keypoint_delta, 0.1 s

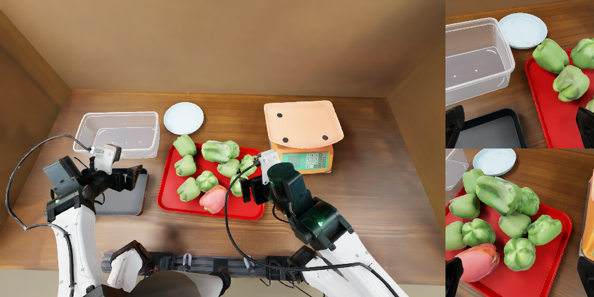R 98 600 239, -33 65 68, 93 8 37, 96. L -311 636 291, 30 57 77, 94 -4 -33, 96. Camera 845, 0 88 48, 100 0 0

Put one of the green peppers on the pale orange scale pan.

R477463511504506497507514486 L476470519509510477523491508
